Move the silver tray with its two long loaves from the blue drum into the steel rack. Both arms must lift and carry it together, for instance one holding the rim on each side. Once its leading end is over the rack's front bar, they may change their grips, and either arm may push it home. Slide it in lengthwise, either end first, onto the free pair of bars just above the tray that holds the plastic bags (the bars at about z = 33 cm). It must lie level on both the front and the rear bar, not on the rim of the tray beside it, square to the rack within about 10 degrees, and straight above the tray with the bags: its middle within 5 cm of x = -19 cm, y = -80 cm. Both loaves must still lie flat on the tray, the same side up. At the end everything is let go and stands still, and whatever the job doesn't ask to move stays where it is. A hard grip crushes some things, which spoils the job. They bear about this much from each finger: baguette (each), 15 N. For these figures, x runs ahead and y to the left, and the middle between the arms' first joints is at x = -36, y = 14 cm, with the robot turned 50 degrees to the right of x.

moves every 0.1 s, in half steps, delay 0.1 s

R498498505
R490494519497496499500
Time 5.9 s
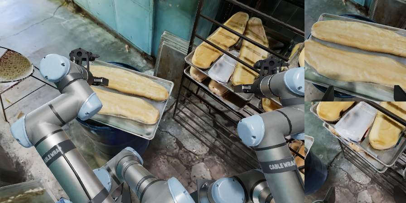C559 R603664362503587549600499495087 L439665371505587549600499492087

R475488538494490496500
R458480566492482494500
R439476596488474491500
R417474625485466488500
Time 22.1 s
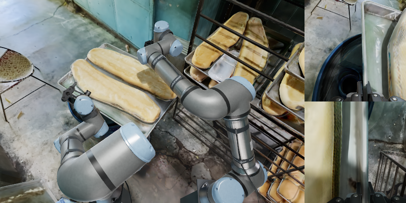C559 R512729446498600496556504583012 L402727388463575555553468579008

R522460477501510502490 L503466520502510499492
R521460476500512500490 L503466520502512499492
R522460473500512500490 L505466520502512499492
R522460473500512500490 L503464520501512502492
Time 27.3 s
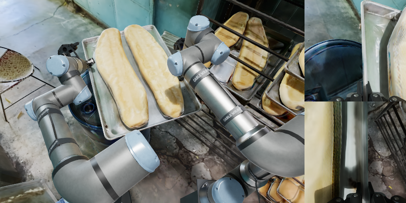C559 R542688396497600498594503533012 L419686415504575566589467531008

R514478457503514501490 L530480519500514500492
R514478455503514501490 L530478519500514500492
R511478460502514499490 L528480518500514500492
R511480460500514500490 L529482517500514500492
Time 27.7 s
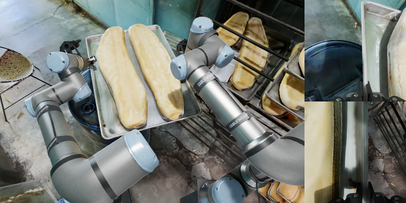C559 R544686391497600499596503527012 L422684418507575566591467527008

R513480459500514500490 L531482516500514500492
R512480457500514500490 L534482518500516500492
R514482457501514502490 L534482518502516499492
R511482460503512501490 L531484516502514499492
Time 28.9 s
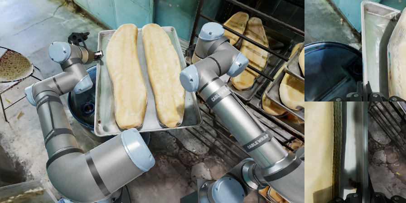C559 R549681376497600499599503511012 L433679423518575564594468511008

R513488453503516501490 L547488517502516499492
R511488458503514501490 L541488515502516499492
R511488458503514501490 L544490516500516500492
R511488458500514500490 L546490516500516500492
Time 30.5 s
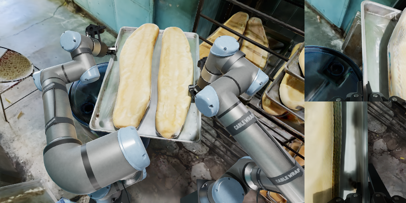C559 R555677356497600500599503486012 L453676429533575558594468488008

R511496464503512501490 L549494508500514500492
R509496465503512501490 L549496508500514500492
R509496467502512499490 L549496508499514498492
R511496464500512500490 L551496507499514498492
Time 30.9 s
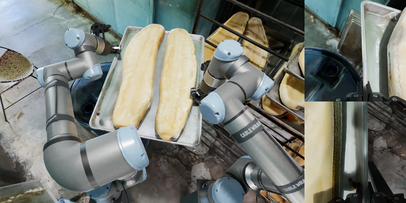C559 R556677352497600500598503482012 L458675430536575556593468483008

R511496464500512500490 L553496507499514498492
R509496467500512500490 L549496506500512500492
R509496467501512502490 L551496505500512500492
R510498469503512501490 L551496505502512499492
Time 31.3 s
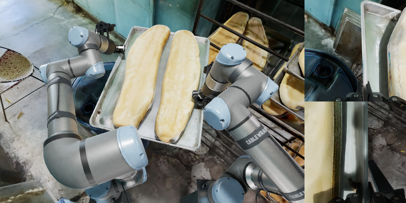C559 R558677347497600500597503476012 L465675431539575553592468478008

R509498467503512501490 L553496505502514499492
R509498467503512501490 L553498505500514500492
R511498471502512499490 L548496504500512500492
R511498471500512500490 L550498503500512500492
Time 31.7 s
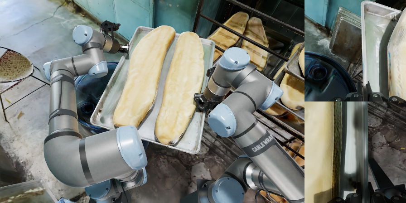C559 R559677343497600500596503471012 L470675432542575552591468473008

R511498471500512500490 L549498502499512498492
R511498471500512500490 L552498503499512498492
R510498469503512501490 L554498502499512498492
R509498471503510501490 L549496502500512500492
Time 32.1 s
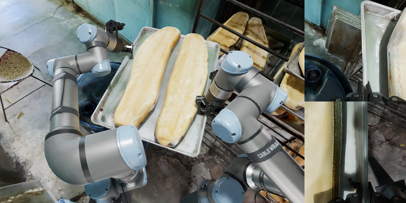C559 R560677340497600500594503466012 L476675432544575549589467469008

R511498471503510501490 L549496502500512500492
R511498473502510499490 L551498499500512500492
R511498473500510500490 L551498501500512500492
R511498473500512500490 L553498500502512499492
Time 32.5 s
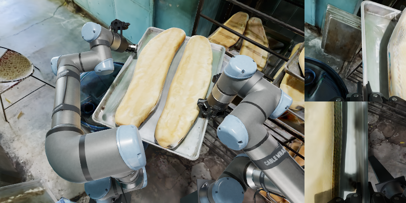C559 R561677336497600501593503462012 L481675432546575547588468465008

R510498475500510500490 L549498500502510499492
R510498473503510501490 L551498499502512499492
R510498473503510501490 L551496499502512499492
R511498473503510501490 L552496498500512500492
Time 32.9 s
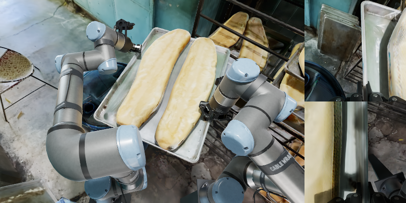C559 R562677333497600501591503459012 L486675432548575546586468462008

R511498473503510501490 L554496498499512498492
R510500475500510500490 L550498497499510498492
R510500475500510500490 L550498497499510498492
R510500475500510500490 L550498497500510500492
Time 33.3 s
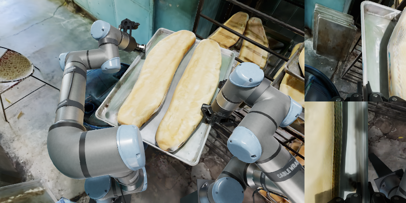C559 R564677329497600501589503455012 L492675432551575543584468457008

R510500475500510500490 L552498496500512500492
R510500475502510499490 L554498498500512500492
R509500478503510501490 L548498498500510500492
R509498478503510501490 L550498497500510500492
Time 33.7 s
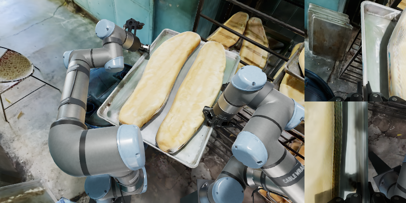C559 R565677326497600501587503451012 L498675432552575541583468454008

R509498478503510501490 L550498497500510500492
R511498477502510499490 L551498495500512500492
R510500475502510499490 L551498495500512500492
R509500478500510500490 L547498496499510498492
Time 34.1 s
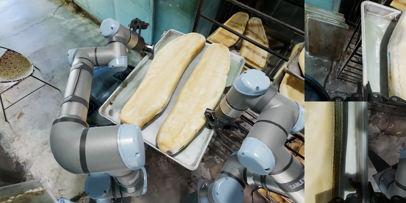C559 R566677323497600501585503447012 L504675432554575539581468450008

R509500478500510500490 L549498495499510498492
R509500478501510502490 L549498495499510498492
R509500478501510502490 L551498495500512500492
R508500476503512501490 L553498494500512500492
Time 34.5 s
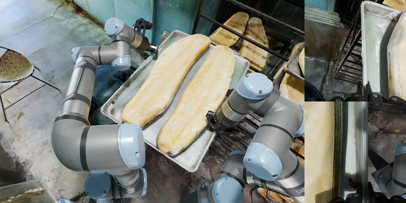C559 R567677320497600501583503444012 L508675431555575537579467448008

R507500478502510499490 L549498495500510500492
R505500479502510499490 L549498495500510500492
R506500481502510499490 L547498496500510500492
R507500483502510499490 L545498495500510500492
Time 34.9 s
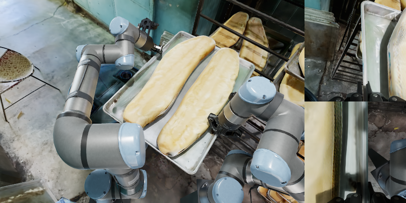C559 R568677317497600502580503441012 L514675431557575534576468444008

R505500483501508502490 L543498495500510500492
R505500485501508502490 L538498495500510500492
R505500485501508502490 L537498495499508498492
R504500488500506500490 L530498496499508498492
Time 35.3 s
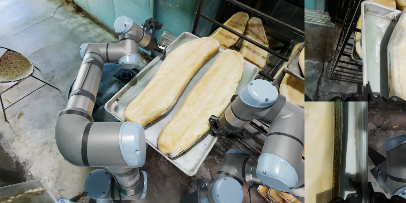C559 R568677315497600502578503438012 L519675430558575532574468441008

R503500490502506499490 L528498496499506498492
R503500490 L527498497
R502500493502504499490 L527498497502506499492
R502500493 L524498496
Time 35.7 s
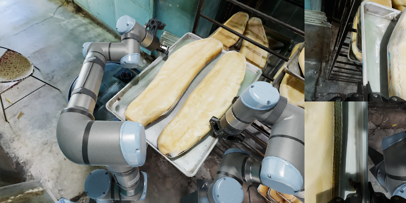C559 R569677314498600502577503436012 L522675430559575530573467440008

R502500493501504502490 L522498496
R502500495 L520498497500504500492
R502500495501504502490 L518498498
R501498496 L518498498500504500492
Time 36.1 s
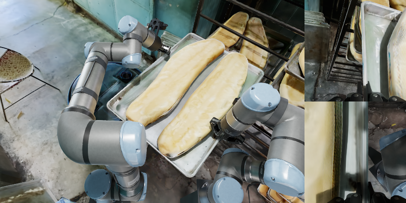C559 R569677313498600502576503435012 L524675430559575530572468438008

R501500496 L516498497
R501500497502504499490 L514498497
R501500497 L514498497
R501500497 L512498498500504500492
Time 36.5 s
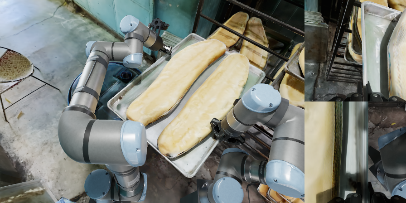C559 R569677312497600501575503434012 L526675430560575529571468438008

L512498498
R502500499 L512498498
R502500499503502501490 L512500498
R501500497 L512498498
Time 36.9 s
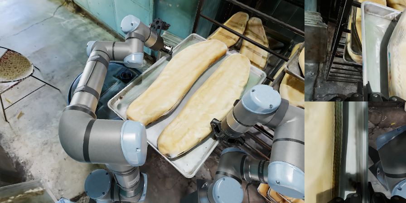C559 R569677311498600502574503433012 L527675429560575529570468437008

L512498498500504500492
R501498497500502500490 L512498498
L512498498
L512498498
